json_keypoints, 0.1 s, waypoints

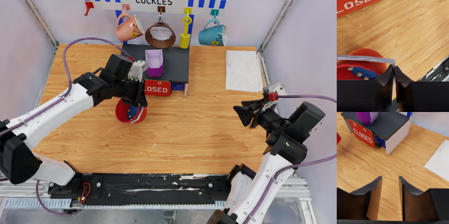R 221 -289 261, 83 53 -21, 54 -84 1, 29. L 275 41 179, 36 -55 -75, -46 -81 37, 5. Camera -112 -39 855, 46 -1 -89, 0 -100 2
{"right": {"points": [121.6, -352.2, 286.0, 207.4, -268.4, 261.1, 233.9, -309.9, 261.4]}, "left": {"points": [232.0, 107.4, 269.3, 269.2, 31.3, 183.3, 280.5, 51.1, 174.2]}}

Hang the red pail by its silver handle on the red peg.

{"right": {"points": [121.0, -351.1, 286.5, 206.8, -267.3, 260.9, 233.6, -309.7, 261.2]}, "left": {"points": [233.4, 146.3, 318.8, 283.9, 56.0, 257.3, 293.4, 70.4, 247.2]}}
